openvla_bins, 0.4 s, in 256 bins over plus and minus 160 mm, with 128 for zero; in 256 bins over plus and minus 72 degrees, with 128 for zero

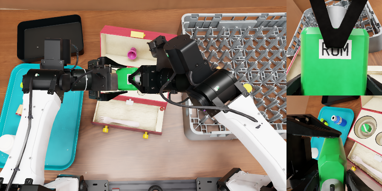R -18 -44 640, -74 -6 67, 68 -6 73, 27. L -59 -45 674, 89 -3 46, 2 100 3, 63. Camera 907, 1 -33 -94

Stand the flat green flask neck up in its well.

128 128 129 128 128 128 61 128 128 128 128 128 128 250
